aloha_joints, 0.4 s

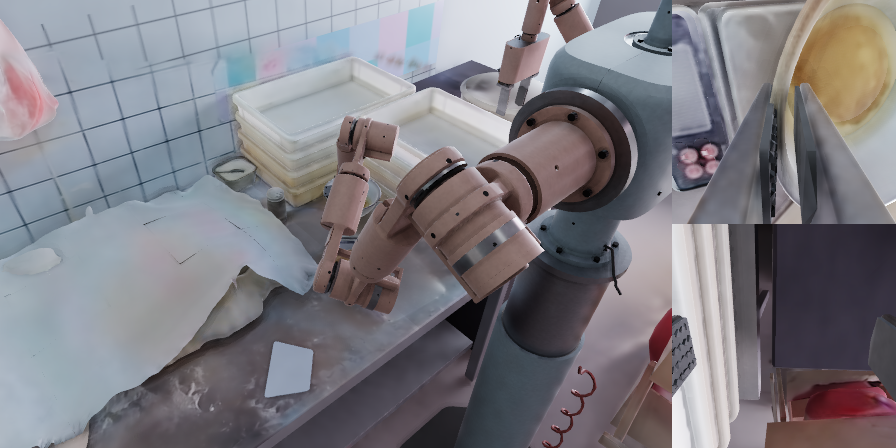R joints -41 58 78 -100 49 138 22, 428 -407 252, 1 1 -100, 4 -100 -1, 82. L joints -115 -94 140 -104 -14 98 -101, 480 125 121, 28 -29 -92, 64 -65 40, 6. Camera -238 761 898, 59 -48 -65, -63 -77 0
[-2.001, -1.634, 2.449, -1.809, -0.247, 1.709, -1.770, 0.08, -0.723, 1.020, 1.364, -1.752, 0.860, 2.405, 0.388, 1.00]

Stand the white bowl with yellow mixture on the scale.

[-2.019, -1.606, 2.493, -1.802, -0.310, 1.680, -1.739, 0.00, -0.723, 1.020, 1.364, -1.752, 0.860, 2.405, 0.388, 1.00]
